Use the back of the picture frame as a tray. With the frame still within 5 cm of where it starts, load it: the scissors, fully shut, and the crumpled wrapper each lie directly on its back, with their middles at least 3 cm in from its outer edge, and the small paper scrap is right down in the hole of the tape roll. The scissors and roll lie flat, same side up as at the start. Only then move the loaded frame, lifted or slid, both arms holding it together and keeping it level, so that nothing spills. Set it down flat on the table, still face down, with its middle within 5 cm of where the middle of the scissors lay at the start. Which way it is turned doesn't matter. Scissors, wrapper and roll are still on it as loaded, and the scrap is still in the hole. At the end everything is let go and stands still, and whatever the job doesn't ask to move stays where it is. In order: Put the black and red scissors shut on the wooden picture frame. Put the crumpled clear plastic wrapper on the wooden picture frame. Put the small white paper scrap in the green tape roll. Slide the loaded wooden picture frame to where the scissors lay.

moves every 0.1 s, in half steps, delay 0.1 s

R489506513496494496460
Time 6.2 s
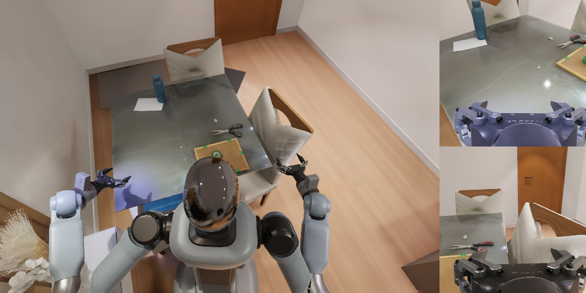C557 R584745400478526594597501523103e589758248 L387750379530560575593501462104e388718236

R477512526495488491460
R468520541493482485469e598458540
R461526548490478483488e619440555
R466526539491482485500
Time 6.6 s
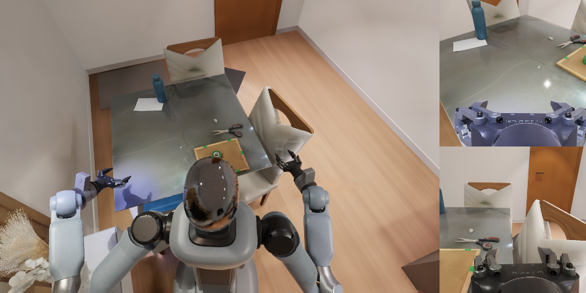C557 R576749408468534589593492536063e604751257 L387750379530560575593501462104e388718236

R468522541491482485500
R461526548490478483500e596430578
R469518543491482485500e591418572
R472526541491482485500
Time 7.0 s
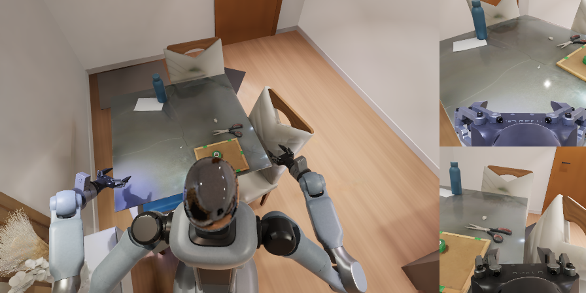C557 R568753417460543581586485550063e622738272 L387750379530560575593501462104e388718236

R463526548492478483500
R471520543491482485500e559410591
R469520545491482485500e551408594
R467526549490480481500
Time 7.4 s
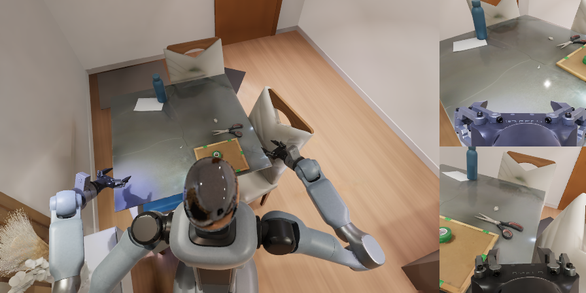C557 R561757424455552573577481561063e630728287 L387750379530560575593501462104e388718236

R473518545493482485500
R469512549495482487500
R464520553491480485500e482524601
R467512549493484487500e485506589
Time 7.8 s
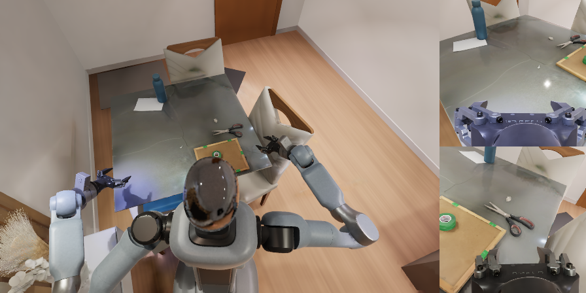C557 R553763434451562561563476574063e629728308 L387750379530560575593501462104e388718236

R471512549493484485500
R463520550490478483500
R467516547491482487500
R471516549493484487500
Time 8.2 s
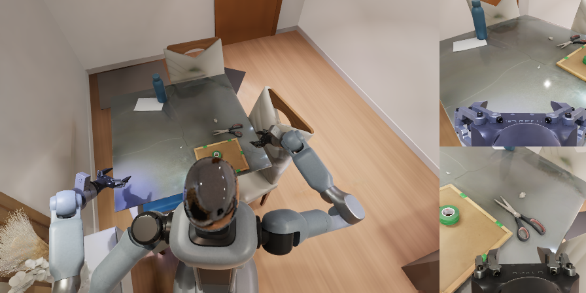C557 R546766442450570551550475583063e625729325 L387750379530560575593501462104e388718236

R466522553492480483500e464478595
R467516547493482487500e467474583
R473516549491484485500
R469524551490480481500
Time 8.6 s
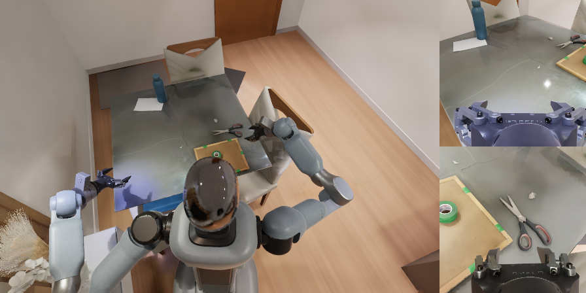C557 R538771452453580538532476591063e616725344 L387750379530560575593501462104e388718236

R467516547493482485500
R473518547493484487500
R471524551490482485500
R469518547491484485500
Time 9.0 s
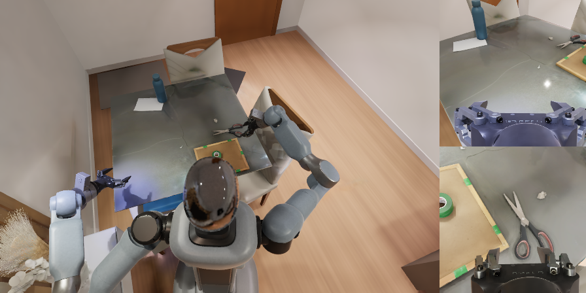C557 R531775460456585527518479596063e605721357 L387750379530560575593501462104e388718236

R480514542493488487500
R486516535495490489500
R485512529495492491500
R490510521495492491500
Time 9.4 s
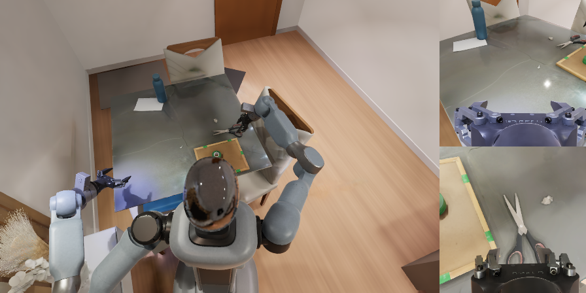C557 R526778467460590520508481598063e593717368 L387750379530560575593501462104e388718236

R494506519497494494500
R494506516498496496500
R497506514498496496500
R495506512498496496500e474476517
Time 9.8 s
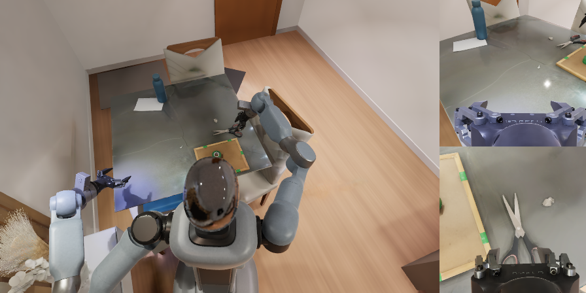C557 R524779470463591517503483598063e586714373 L387750379530560575593501462104e388718236

R493504511498496496500e474474517
R499504514499496494500
R497502510
R502500504
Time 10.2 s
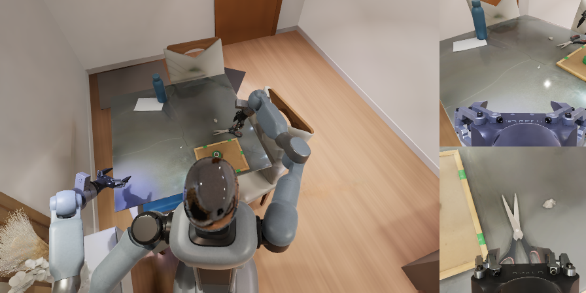C557 R522780472465592515499484599063e582711375 L387750379530560575593501462104e388718236

R504500502
hold
hold
hold
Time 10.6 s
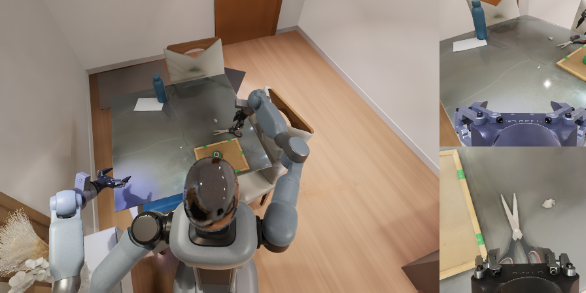C557 R522780472465592515500484599063e580711376 L387750379530560575593501462104e388718236

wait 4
R491526505500498500500
R485554509500496500500
R483566506
R489560507498498500500
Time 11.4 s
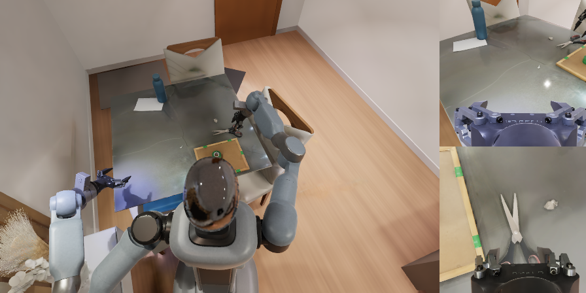C557 R519789473465592514497484599063e575713377 L387750379530560575593501462104e388718236

R489546509
R491542507
R496528504
R500516502
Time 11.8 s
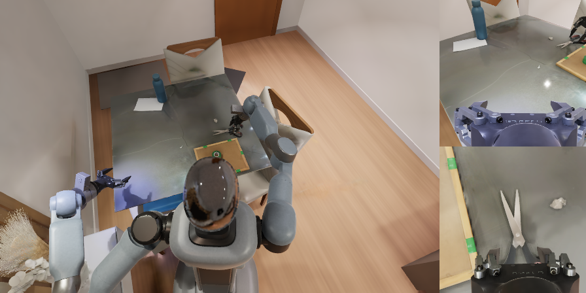C557 R517795474464593513496484599063e570716378 L387750379530560575593501462104e388718236

R500506502500502500460
R500504500500502500460
R500504500500500500460
R500504498500500500468
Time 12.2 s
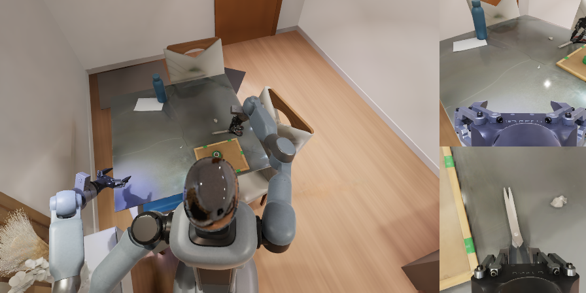C557 R517796475465593514497484599026e569716378 L387750379530560575593501462104e388718236

R500502498500500500476
R500502498500500500476
R500502500500500500476
R500482498
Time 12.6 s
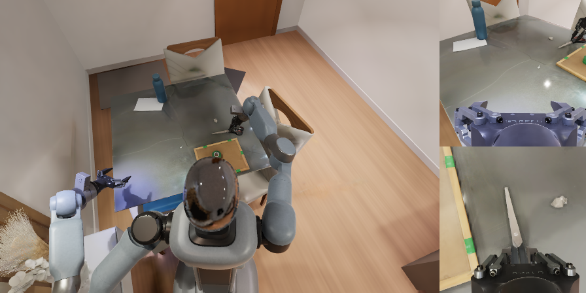C557 R517796475465593514497484599026e570716378 L387750379530560575593501462104e388718236

R500462496
R497438490
R490424485
R486432480
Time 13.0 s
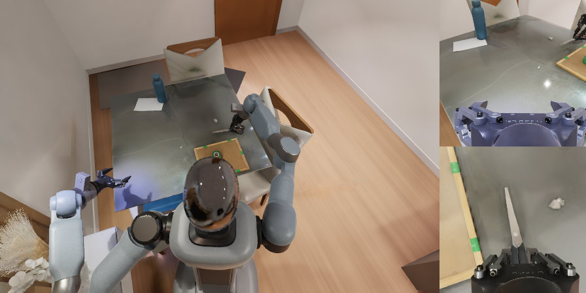C557 R518785472465593514497485599026e575713377 L387750379530560575593501462104e388718236

R484444480
R489468489e518476498
R492484497e506482501
R502494502
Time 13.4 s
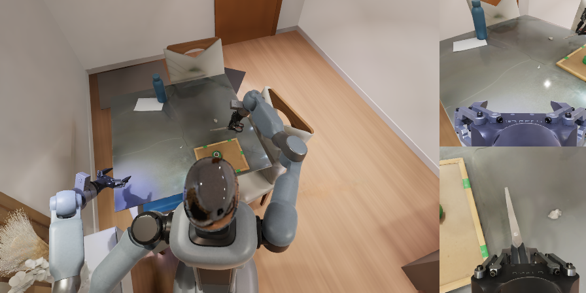C557 R516780470465593513497485599026e579710377 L387750379530560575593501462104e388718236

R502496502
R500496502
R500496502
R500496502
R500496502
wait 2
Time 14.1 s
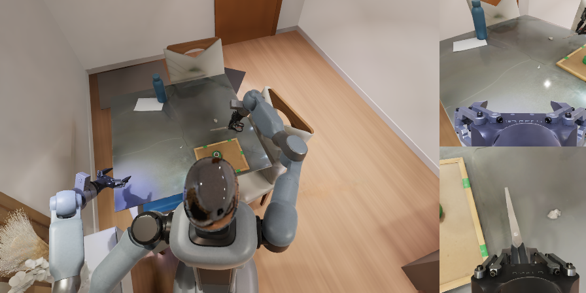C557 R516780470465593514497484599026e581709376 L387750379530560575593501462104e388718236

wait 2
R497498472
R494498443
R486500424500494500490
R478500419498492502490
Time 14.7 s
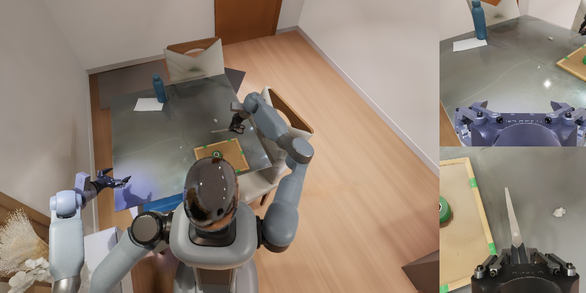C557 R516779459465593514496484599026e589710372 L387750379530560575593501462104e388718236

R480496422498494502490
R487498446
R488498444
R487498432500496500490
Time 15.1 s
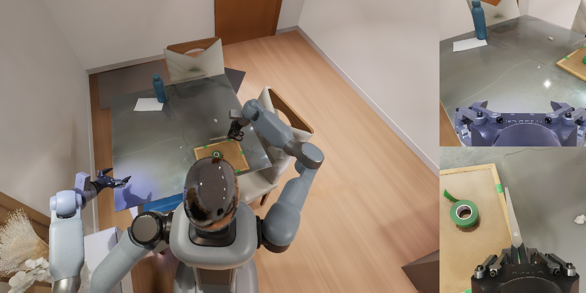C557 R514779449465593513495484599026e596711368 L387750379530560575593501462104e388718236

R486500422e543494472
R486498444e528490483
R491498447500494500490
R490496437
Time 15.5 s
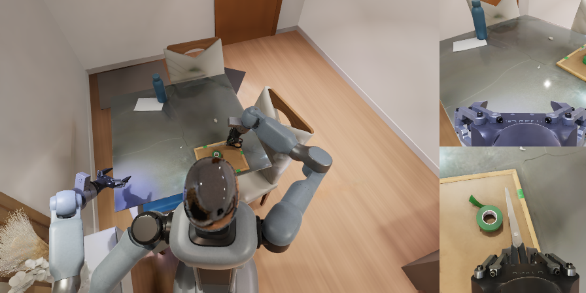C557 R513778437464593512492484598026e603711363 L387750379530560575593501462104e388718236

R488498422
R488500442
R490502445500494502490
R491504435
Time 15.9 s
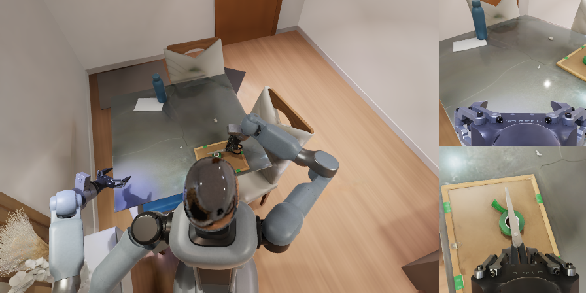C557 R511778426464592512491484598026e608711359 L387750379530560575593501462104e388718236

R488506424498496500490
R489504449e515478490
R498522478
R501540492
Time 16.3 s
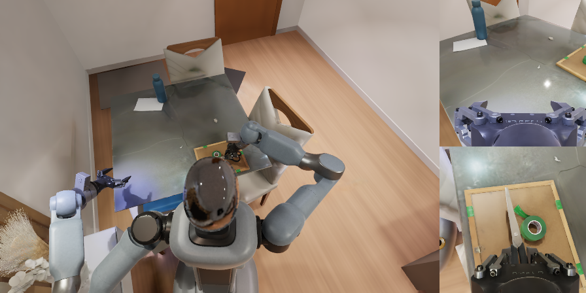C557 R510780416464592511489484598026e611710356 L387750379530560575593501462104e388718236

R499546486
R499536490
R499520494
R498518496e500490502
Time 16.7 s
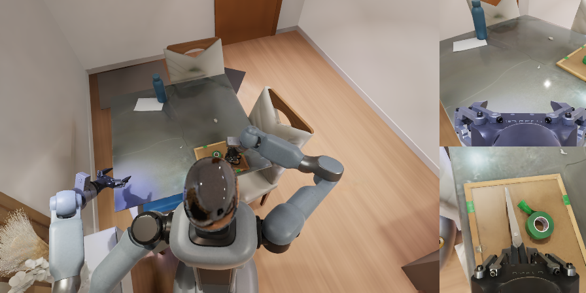C557 R510787414464593511489484598026e611712355 L387750379530560575593501462104e388718236

R498520498e500488504
R502518500
R502516500
R500516500
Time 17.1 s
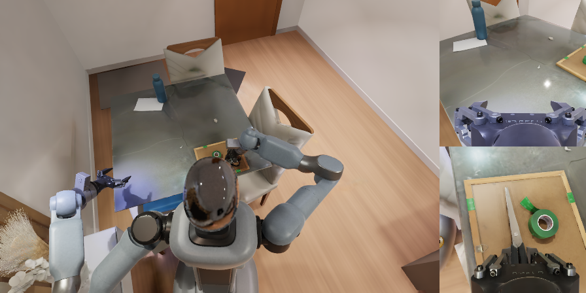C557 R510790414464593511489484598026e611711355 L387750379530560575593501462104e388718236

R498518498
R498514500e497488506
R500512500e499484506
R502504502
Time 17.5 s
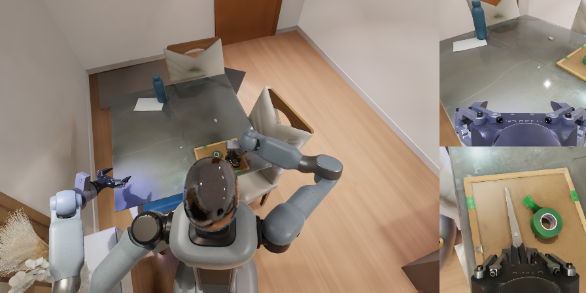C557 R510792414464593511489484598026e611711356 L387750379530560575593501462104e388718236

hold
hold
hold
R498502500500500500516
R500502500500500500516
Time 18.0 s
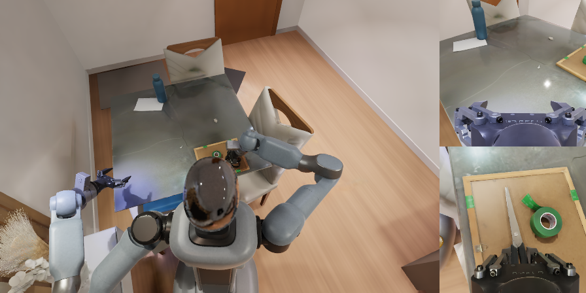C557 R509792414464593511489484598027e611710356 L387750379530560575593501462104e388718236

R500502500500500500513
hold
hold
hold
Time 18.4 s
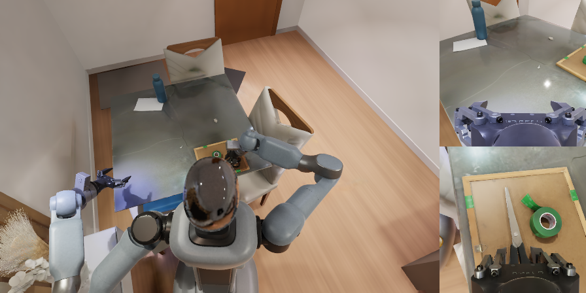C557 R510792414464593510489485598040e611709356 L387750379530560575593501462104e388718236

hold
R500468502
R500436504
R495428532501512506510
R493444552503524510510
R495474568503530512507
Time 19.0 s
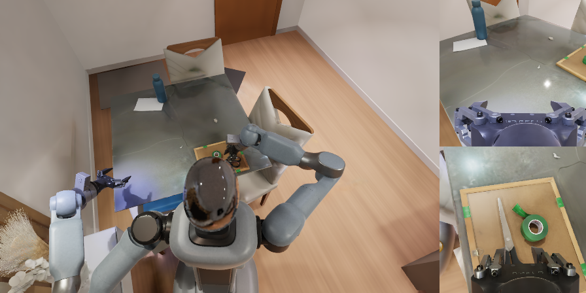C557 R508780421460590515501484599049e611705357 L387750379530560575593501462104e388718236

R496490576503530510500
R498502554501522508500
R498500554501522508500
R493500566501528512500e484486516
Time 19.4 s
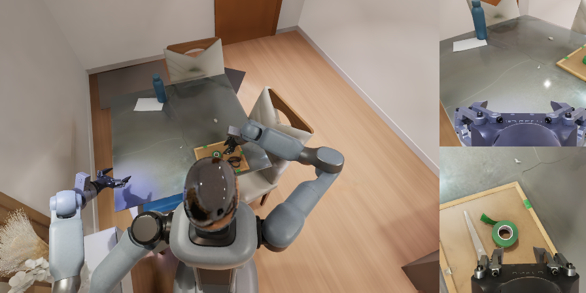C557 R506780433456587524520484597049e609701360 L387750379530560575593501462104e388718236

R498500554501522506500e484484514
R500498556503522506500
R493498568503528512500
R495502552499522510500
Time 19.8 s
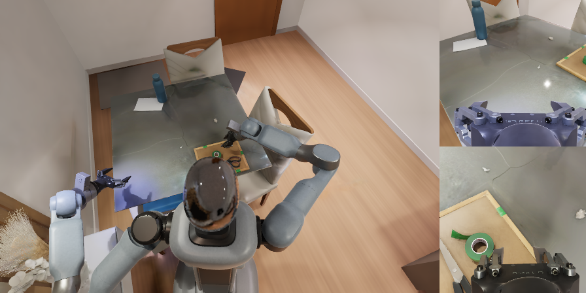C557 R505780444455583532536484592049e606701362 L387750379530560575593501462104e388718236

R497504552499522508500e480498516
R493502568503528512500e476504518
R496502554503522508500
R497506552501522508500
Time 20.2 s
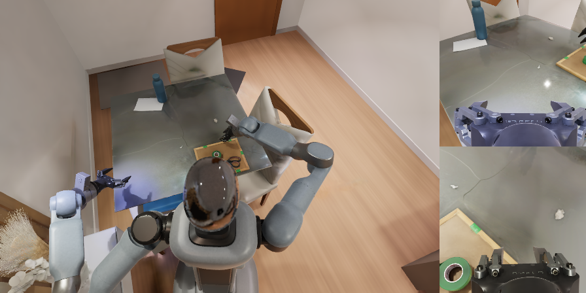C557 R503780457456580541554487583050e601704366 L387750379530560575593501462104e388718236

R491504563501528512500
R493506552499522510500e474498517
R497508552499522510500e472492519
R499504570503528510500
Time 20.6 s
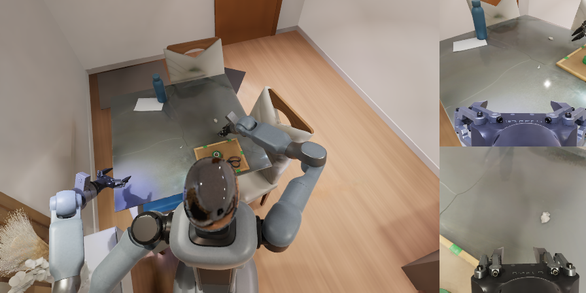C557 R502781467457577548567491574050e596707368 L387750379530560575593501462104e388718236

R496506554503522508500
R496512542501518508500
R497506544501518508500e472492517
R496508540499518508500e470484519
